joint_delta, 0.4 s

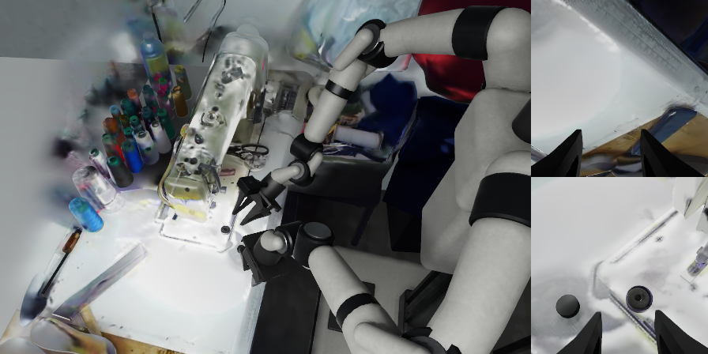R joints -59 22 -104 -76 73 -18 11, 464 25 59, 59 62 -53, 73 -69 0, 34. L joints -58 63 -83 -123 -51 16 -68, 395 189 123, 30 24 -92, -63 78 0, 37. Camera 304 493 1005, 11 -53 -84, -98 -21 0

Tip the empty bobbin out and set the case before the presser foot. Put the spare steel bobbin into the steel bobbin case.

done
